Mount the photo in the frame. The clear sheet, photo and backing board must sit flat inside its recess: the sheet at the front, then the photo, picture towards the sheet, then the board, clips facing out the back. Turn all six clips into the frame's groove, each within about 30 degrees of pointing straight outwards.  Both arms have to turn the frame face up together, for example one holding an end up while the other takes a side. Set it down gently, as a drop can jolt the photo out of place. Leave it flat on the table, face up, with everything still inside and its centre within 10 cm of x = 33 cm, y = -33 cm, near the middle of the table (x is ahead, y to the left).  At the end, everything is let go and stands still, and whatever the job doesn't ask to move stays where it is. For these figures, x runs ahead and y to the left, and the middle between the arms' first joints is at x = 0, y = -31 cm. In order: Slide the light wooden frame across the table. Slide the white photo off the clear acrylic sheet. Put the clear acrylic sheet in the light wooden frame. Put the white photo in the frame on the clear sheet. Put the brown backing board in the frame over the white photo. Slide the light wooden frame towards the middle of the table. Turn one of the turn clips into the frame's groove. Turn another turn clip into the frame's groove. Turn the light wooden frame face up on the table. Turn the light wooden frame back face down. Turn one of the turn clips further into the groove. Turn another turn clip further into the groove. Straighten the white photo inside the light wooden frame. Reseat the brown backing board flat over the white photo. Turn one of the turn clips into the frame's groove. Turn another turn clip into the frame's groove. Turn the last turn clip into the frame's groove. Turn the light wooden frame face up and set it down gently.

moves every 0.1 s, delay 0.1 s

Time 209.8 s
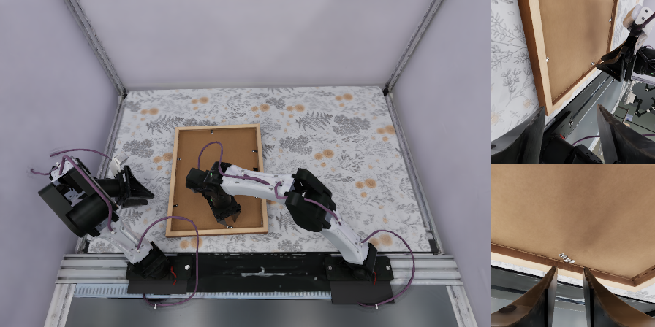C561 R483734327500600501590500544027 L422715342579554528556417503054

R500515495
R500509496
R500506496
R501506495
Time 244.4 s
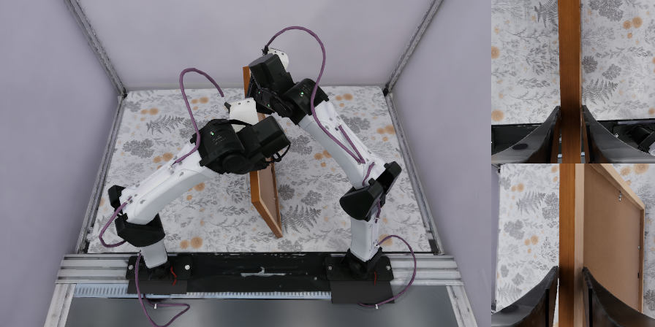C561 R502659389471561574592539504025 L503658344511573568598481505034

L500500502501500500528
L498504499
L497506497498500502500
L498507497497501503500
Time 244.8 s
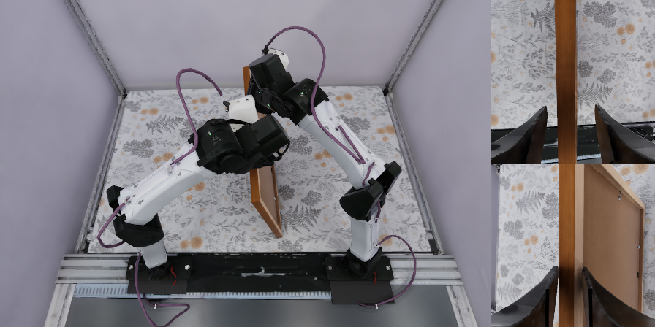C561 R502659389471561574592539504025 L503657345512571569598479505050

L498507497497501503500
L495496487500501499500
L494485477504501494500
L491477471506500491500
L477476476506499490500
L464481489505497492500
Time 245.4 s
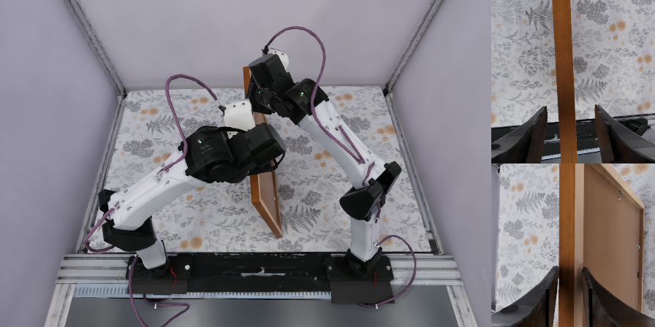C561 R502659389471561574592539504025 L502651337521566572596470499050

L461492498503496496500
R513498501500500502500 L461496505503496498500
R526497501498499503500 L463499509502498499500
R536497501497498504500 L465504511
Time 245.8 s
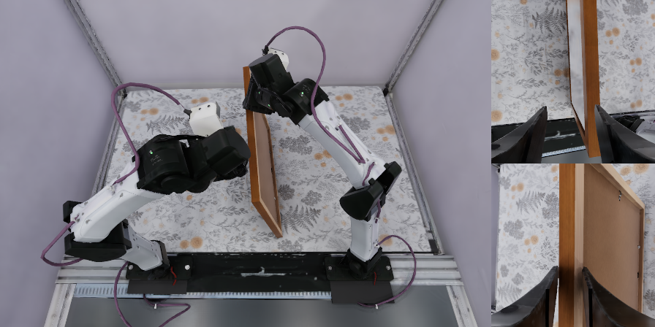C561 R505658389469561573591542504025 L485647337520563575594466503050

R545498501497498504500 L464504511
R546500501497498504500 L466503508499503501500
R541503500497497503500 L470504507498504501500
R541506500496496503500 L471505506497506501500
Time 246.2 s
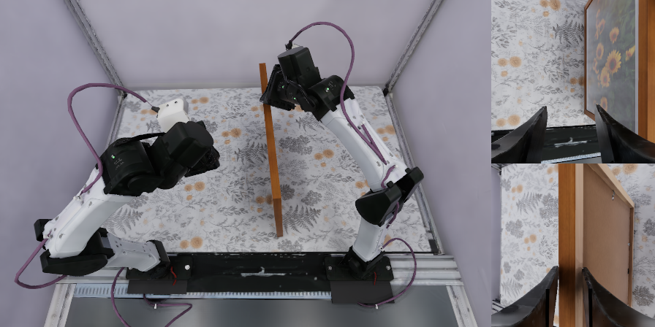C561 R519657391466562571589546503025 L469646340517562577594466507050

R541508501495496504500 L472506506497507501500
R536509500495496504500 L477506506497508501500
R537512501495496504500 L493505503497509501500
R537516501495495504500 L507504502498510501500
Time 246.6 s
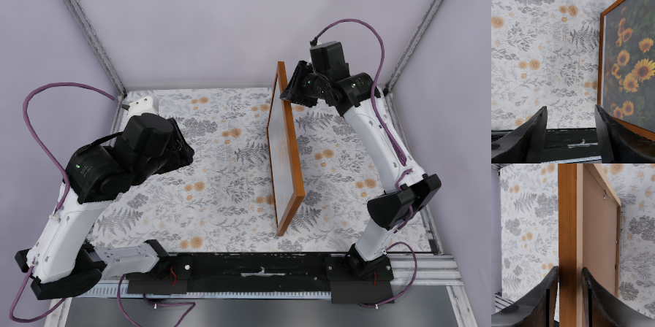C561 R531657392463562569587549502025 L457646342515562577594466510050

R533517500495495504500 L516505503497509501500
R535522502493494504500 L516505504498507500500
R533525504492493504500 L515505505498505499500
R528526502492492504500 L514504504498505499500
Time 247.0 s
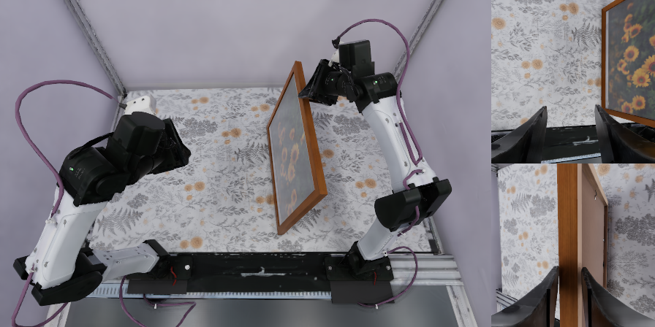C561 R544658394460562567585553502024 L458647341517563576594467505050

R523536504489491507507 L512504504498504499500
R517545504486488509500 L509503503
R509550504484487510500 L505502501
R506558504483486514507 L501500500
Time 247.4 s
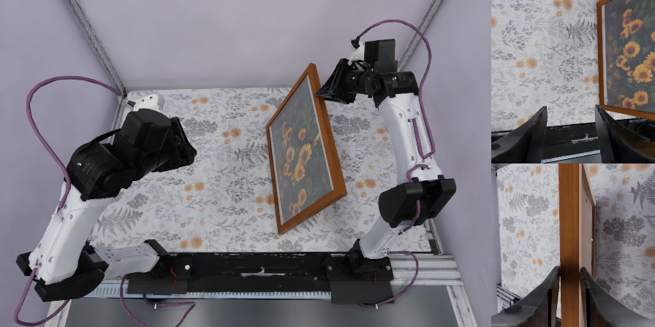C561 R556663398455562564582556503022 L462648343521564574594467503050

R502562501482485518500
R496551495484486518500
R495549494485487519500 L498499500
R492547495486486520500 L498499500
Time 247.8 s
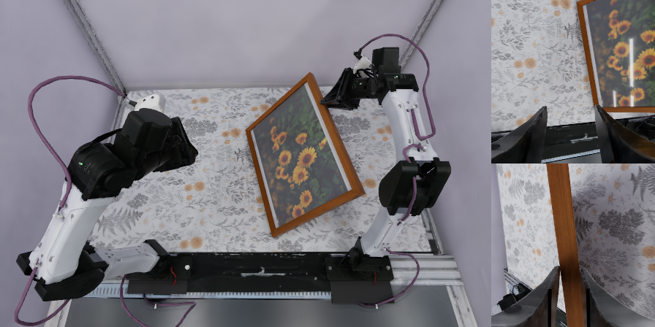C561 R561677401443563553576565503022 L462648343521564574594467502050

R492542495488487520500 L498499500
R492547495487488519500
R490550494488488517500
R490545492489490516500
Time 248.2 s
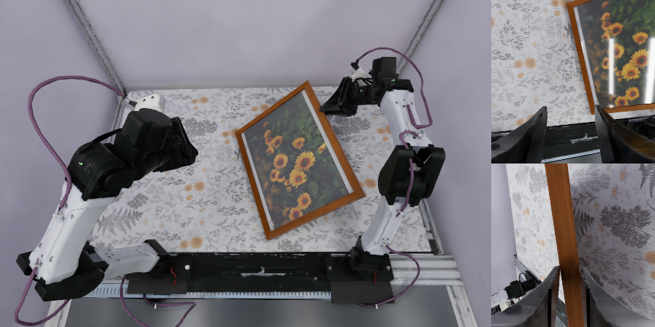C561 R562689404432559544567574504022 L462648343521564574594467502050

R486547491489490513500
R486549490489491511500
R486544490490492510500
R484547488491493509500
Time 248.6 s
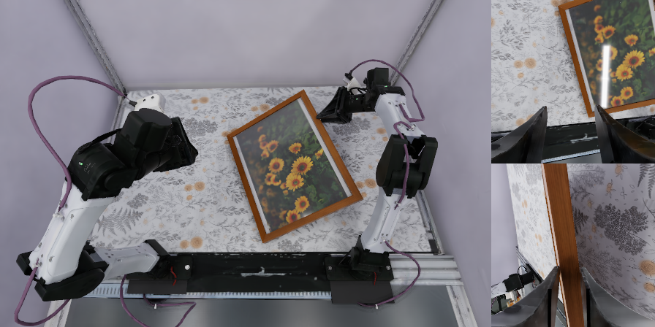C561 R561702406427557537563578505022 L462648343521564574594467502050

R482550487491493508500
R481546486491493507500
R479546487491493507500
R478544485491493506500
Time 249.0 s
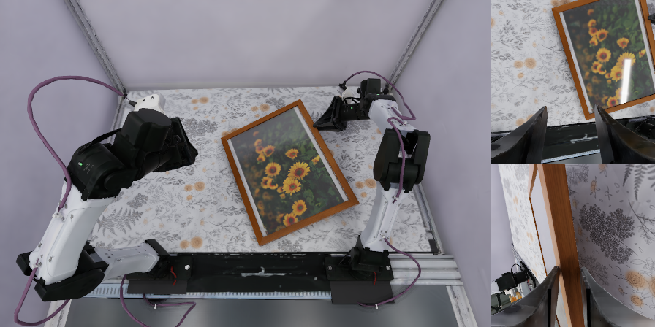C561 R561714406425557534562579505022 L462648342521564574594467502050

R478538484492494506500
R481535483492494506500
R486534483492495506507
R489531483491496506500
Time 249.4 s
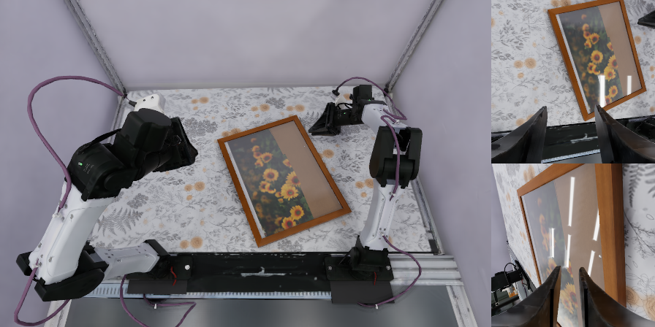C561 R558722407423556531561579507018 L462648342521564574594467502050

R490530482490496505500
R491527481490496505507
R491525481491496505500
R491521482491496505500
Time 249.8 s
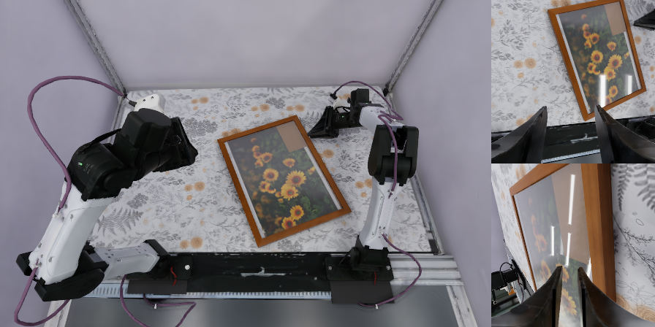C561 R558727407423557529561579507015 L462648342521564574594467502050

R491520482491497506507
R491521482491497506500
R492521483491497506500
R492522482491497505507
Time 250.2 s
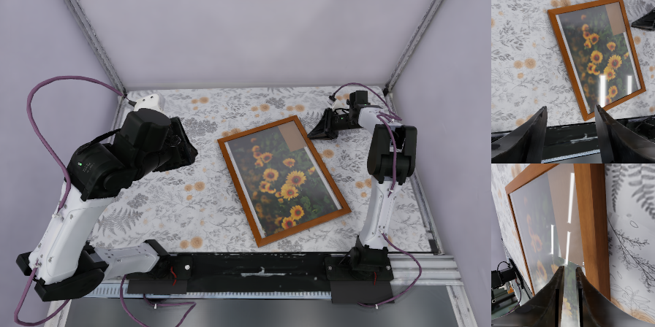C561 R558728407423556529561579508012 L462648342521564574594466502050

R492520482490497505500
R492516483491498505500
R492513483491498505507
R492511483492498505500
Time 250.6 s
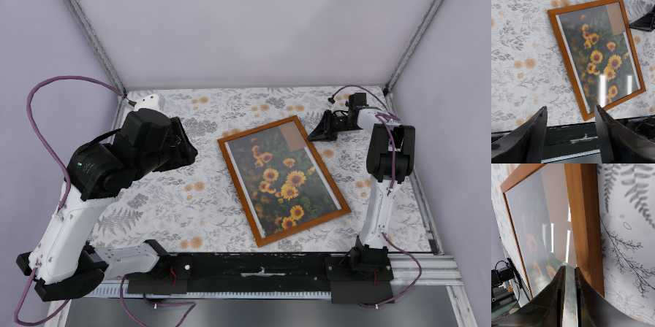C561 R558731407422557528561579507009 L462648342521564574594466502050

R492511483491498505500
R492511483491498505507
R493511483491498505500
R494510484492499504500
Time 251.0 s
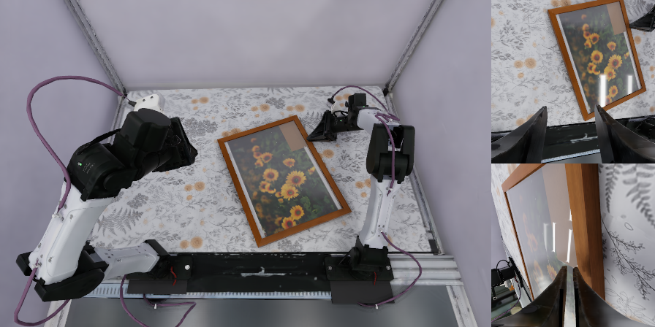C561 R557732405421555526559581506005 L462648342521564574594467502050

R495506488494499503507
R497501494497499501500
R499499499
R499499500500500500507
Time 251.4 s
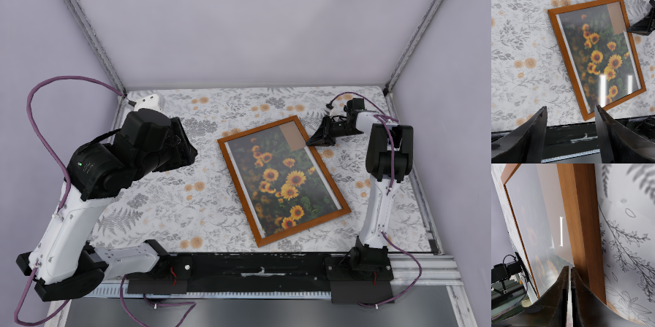C561 R556734402419554523556583503003 L462648342521564574594467502050

hold
hold
R499499501500500500507
hold
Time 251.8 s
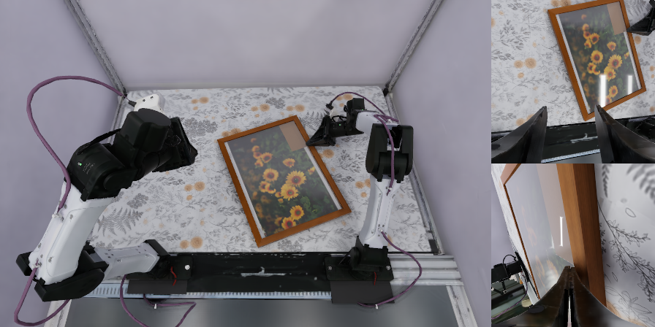C561 R556734402419554523556583503000 L462648342521564574594467502050

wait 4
R500487501500500500490 L520517493496510506500
R502475500 L540534486492521512500
R509465490501499500514 L557551480489530518500
R516458480503499500508 L563564480486533522500
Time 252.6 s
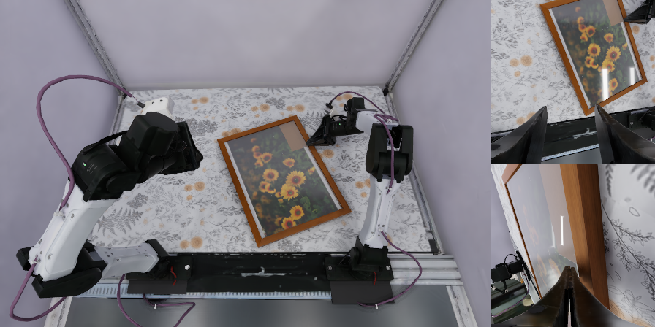C561 R556732400419555520556583499006 L472655337529570565596476484050

R528459464507498500517 L565565482486533522495
R538461452511497500507 L567562481486534520495
R546470444511497501520 L568559478486535518494
R547478441511497501513 L567557476486536517500
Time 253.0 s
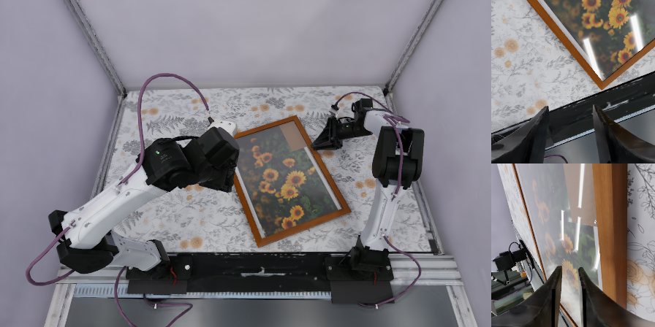C561 R563723389418554520556583504020 L489671333527584547591493459045

R544483438511495501521 L567559475485537517500
R540483436511494501512 L567558474485537517500
R538484437511494500518 L568553474485537515500
R536486437511494500510 L567550473485538514500
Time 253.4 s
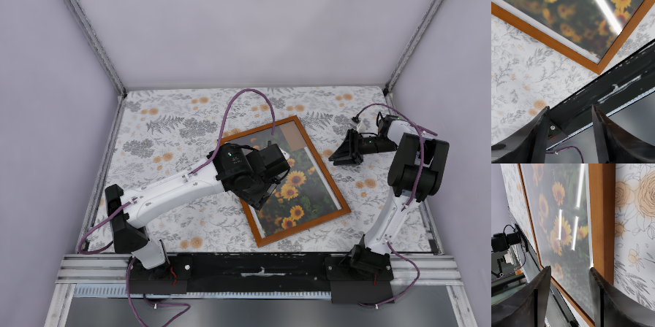C561 R577721370417551522554583511046 L512692326519595523569504428044

R529495440509495500508 L562550473485536514495
R524503444507496499500 L554552473485534516495
R514504459505496499500 L536552476487527514495
R508501474504496497500 L522551479489521512500
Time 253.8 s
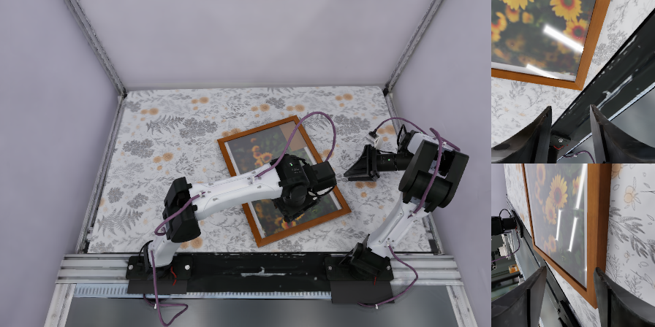C561 R583722358415548523552584515050 L531707321513599510546503411039

R505497486503496496500 L506547484491513509500
R504496490502498497500 L504542489494507505500
R503496490501499497500 L505543491495504502500
R503496491501499497500 L504549492496502502500
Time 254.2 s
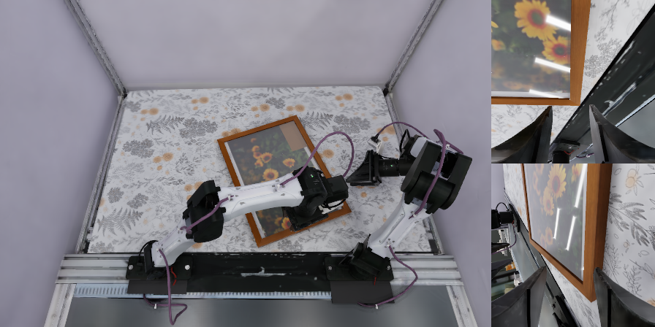C561 R584722356415548522552583519050 L532718319507600505537502407038

R503496492 L503540491496502501500
R503497494 L503529491496501501500
R502500496 L502516492496501500500
R501501498 L501510491496501501500
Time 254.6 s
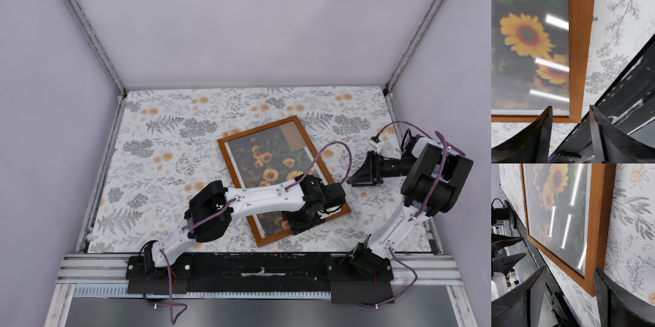C561 R584720354416550522554582520050 L534726319507600505536502407038

L498510491496501502500
L497510491496501502500
L496510492496501502500
L496508493497501502500
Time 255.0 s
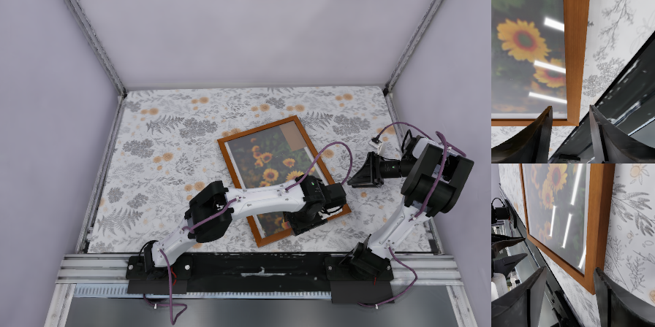C561 R584721354416550522554582520050 L534727318508600503536500407038

L497506496498500502500
L499502498
hold
hold
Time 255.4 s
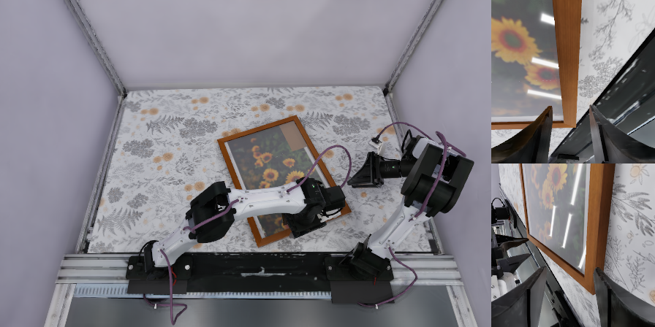C561 R584721354416550522554582520050 L533729317506600501535499406038

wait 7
L502508501
L504518501
L504526501
L503532501
L502525501
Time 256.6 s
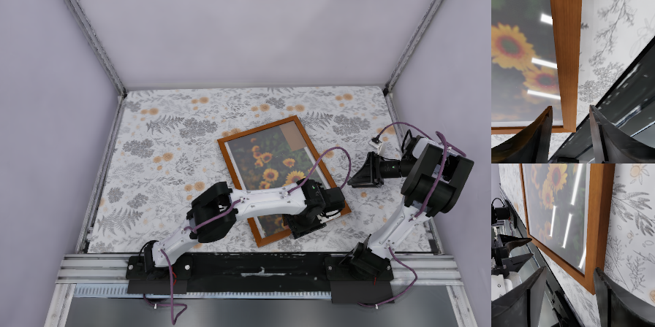C561 R584721354416550522554582519050 L533733317505600501535499406038

L504515502
L506506502
L505505502
L505505502
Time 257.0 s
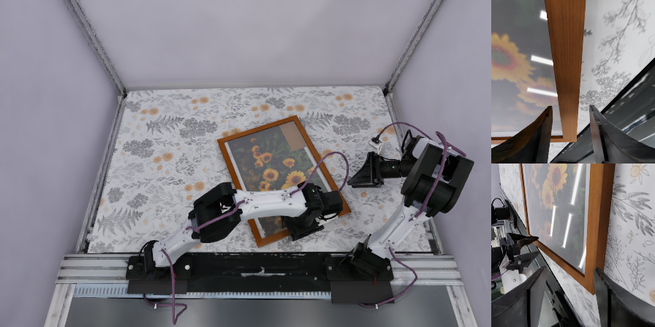C561 R584721354416550522554582519050 L533736316504600501535499406038

L505505502
L505505502
L505505502
L505505502
L505504502
L505504502
L505504502
L505504502
L505504502
L505504502
L505504502
L505504502501499498492
L505505502501499498492
L505505501500499498464
L506504499499500498468
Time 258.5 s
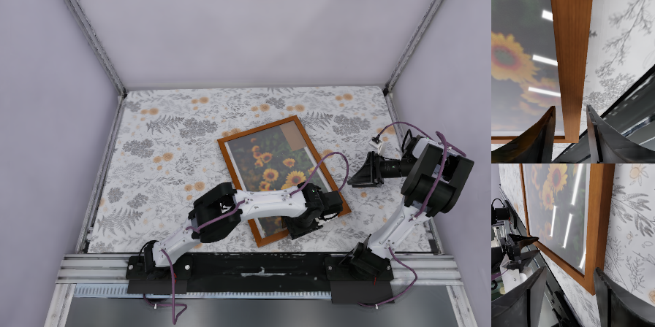C561 R584721354416550522554582520050 L532736318504600503535502406026

L506505498498500498475
L506505498498499498476
L506505499498499498477
L505505499498499498477
L505504499498499498490
L505505499498499498490
L505496499496499497490
L505487499495499497490
L505479499493499496490
L505471498492500495490
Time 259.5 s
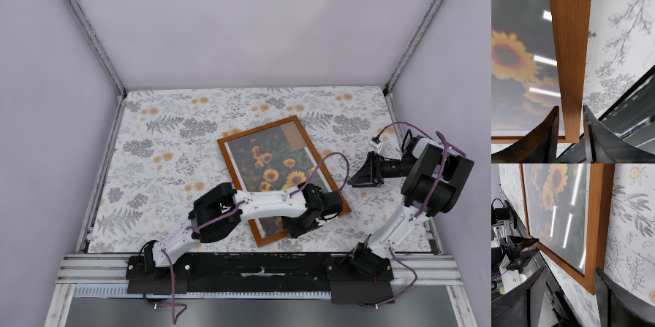C561 R584721354416550522554582520050 L533736317504600502535500406024

L504463499490500495490
L501455500489500495490
L498450500489500496490
L494450500488501497490
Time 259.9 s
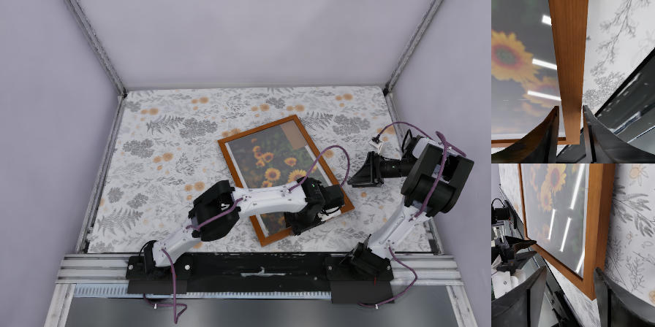C561 R584721354416550522554582520050 L536731318509599496537493407024

L491458497490502499490
L489467495492502500490
L488476494494503501490
L488478494495503501490
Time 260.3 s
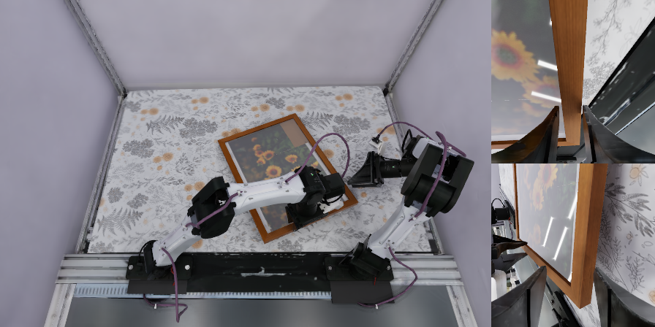C561 R584721354416550522554582520050 L537726319512599492537488408024

L488478494495503501490
L488478494495503501490
L489479494496502501490
L490480494497502501490
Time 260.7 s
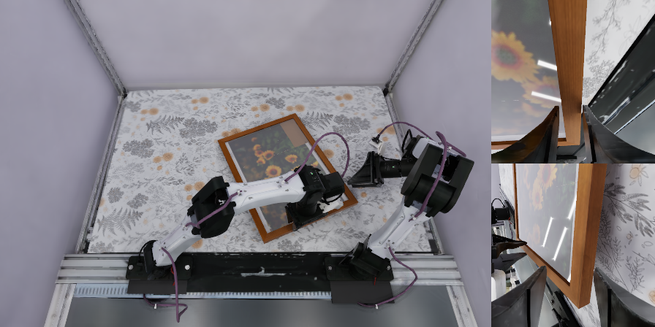C561 R584721354416550522554582520050 L536725319512599490536486408023

L491483494498502501490
L492486494
L494489495
L496493498
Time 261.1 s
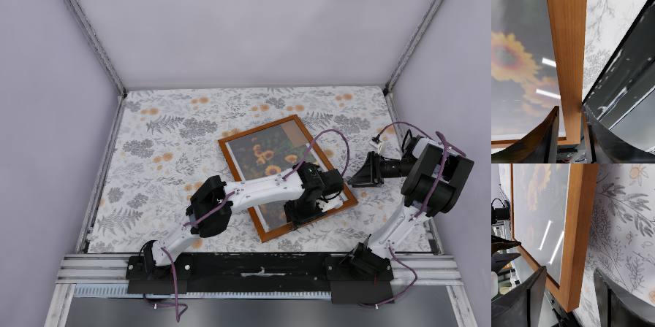C561 R584721354416550522554582520050 L534721318512598487534484407023

L498498501
L500502503
L500503503
L500503503
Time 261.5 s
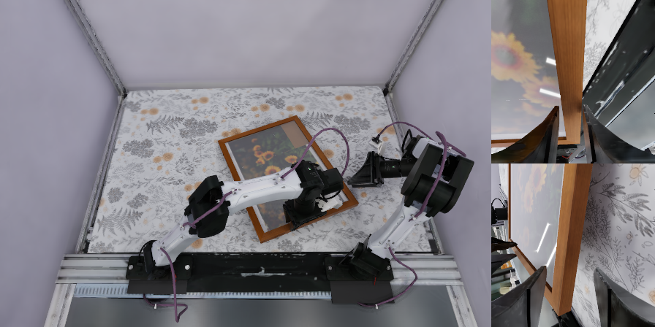C561 R584721354416550522554582520050 L534720318511598487534484407023

L500502503
L500503503
L500502503
L500502503
L500502503
L500502502
R496504502495501498500 L500502502
R492507504491503497500 L500502502
R489510505490503496500 L501502501
R486512503491501496500 L501502501
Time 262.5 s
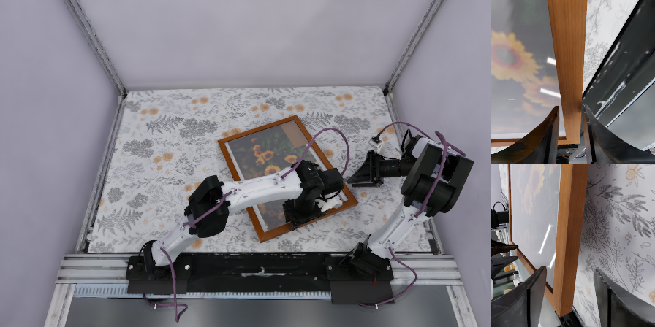C561 R583721356417551522555582514050 L534720318511599488534484407023

R486513500493501496500
R491511496494500497500
R492511495495500497500
R492509495497499497500
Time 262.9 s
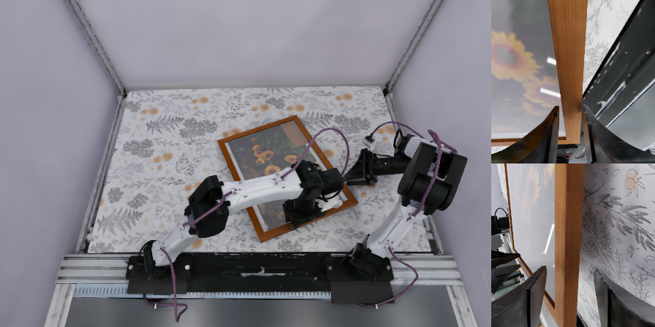C561 R581723358418553522556583510050 L534720318511599488534485407023

R490510495498499497500
R488511494498498497500
R489510495498498497500
R492507495499498497500
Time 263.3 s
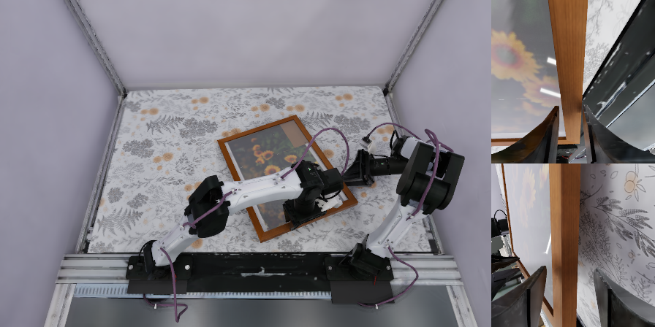C561 R578725358418553521556583508050 L534720318511599488535485407023

R495505495499498497500
R497504493
R497503493
R497503493499498498460
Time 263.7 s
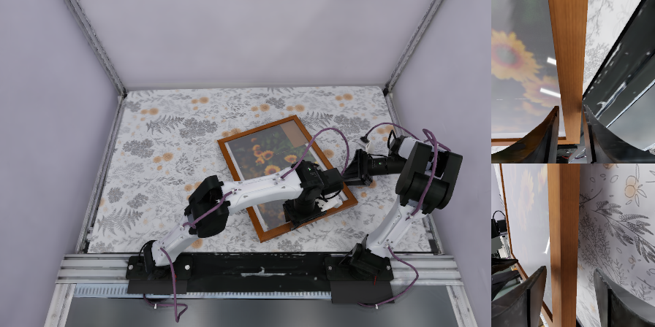C561 R578726358418554521556582508050 L534720318511599488535485407024

R497503493499498498460
R497503493499499498460
R499504494500498497474
R500504495500498496474
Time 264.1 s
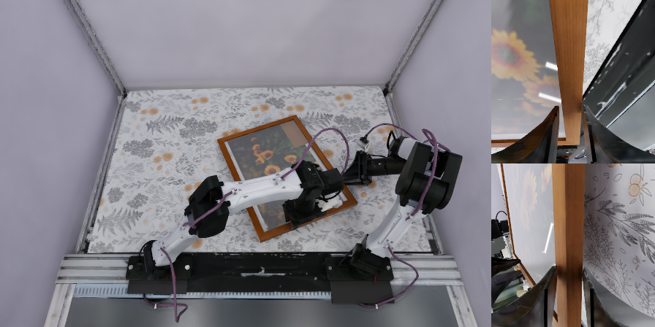C561 R577726358417552521555583507027 L533720318510599488535486407024

R501503496500498496474
R501503497500498497490
R501503497500498497490
R501504498
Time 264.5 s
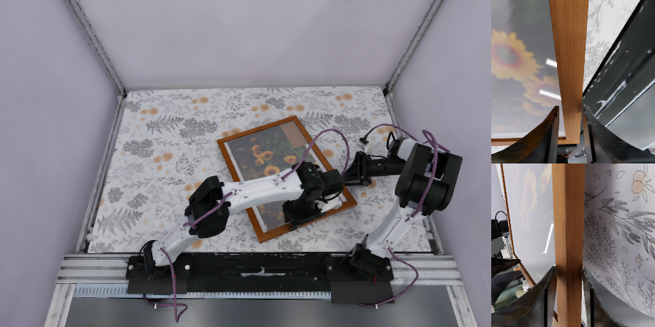C561 R577725357418553521556583508027 L533721318509599488535486407024

R501504498
R501503498
R501503498 L502499500
R501503498 L502499500
R501503498 L502499500
R501503498 L502499500
R501503498 L502499500
R501503498 L502499500
R501503498 L502499500
R501503498 L502499500
R501503498 L502499500
R501503498 L502499500
R501503498500499499516 L502499500
R501503498500499499516
R501503498500499499515
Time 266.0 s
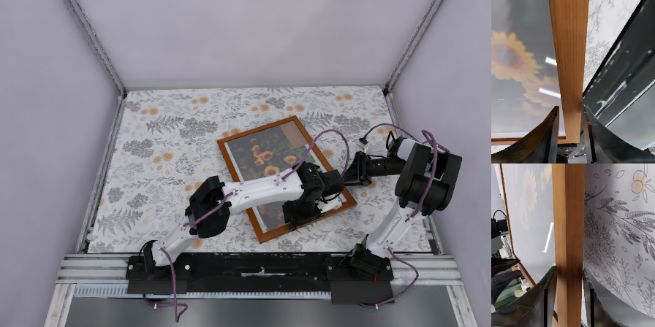C561 R577727356420557518560580510040 L533721317509599488535485407024

R499496501499502503500
R497493502499504506500
R497492502499504506500
R498493502498504505500
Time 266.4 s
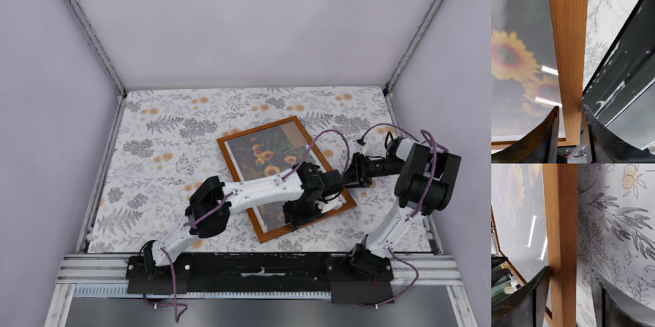C561 R578728356421559518561579511043 L534721317510599487535485408023

R496494502497504508500
R494495501496504511500
R492496501495504513500
R490497500494504515500 L499499502
R491497500495503512500
R492495501497502510500
